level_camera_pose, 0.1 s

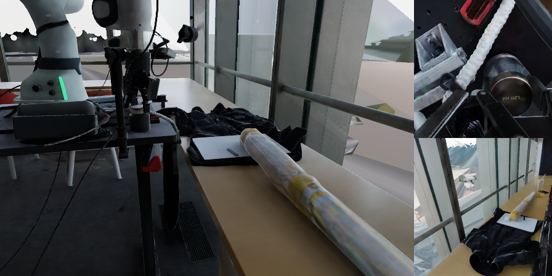R -200 184 810, -1 100 0, 83 1 -55, 47. Camera 357, 0 32 95, 100 -1 0
R450546453499600500583501445047

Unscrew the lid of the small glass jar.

R451546453500600500583500445007
